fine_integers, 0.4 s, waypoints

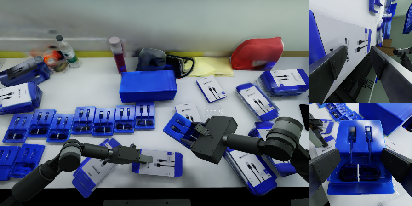R 463 -188 157, 39 53 -75, 80 -59 0, 74. L 376 -15 55, -6 -84 -53, -4 -53 84, 41. Camera 259 -46 800, 47 0 -89, -1 -100 0
46283,-18816,15747,-23859,-12049,-9029,7436,37635,-1502,5516,21339,-810,-410,4072

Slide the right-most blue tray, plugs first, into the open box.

45604,-21491,18411,-21408,-14751,-8232,8104,37605,-1506,5529,21335,-805,-424,4000
